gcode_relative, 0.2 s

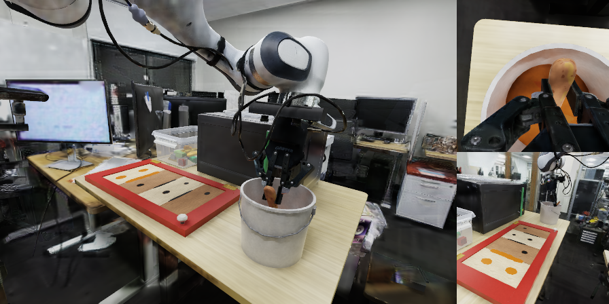R 483 -407 141, -41 0 -91, 0 100 0, 23. Camera 74 -554 354, 81 52 -27, 55 -83 5

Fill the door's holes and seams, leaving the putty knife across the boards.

G91 G1 X-2.2 Y0.5 Z37.5 A0.0 B0.0 C0.0 S0.3
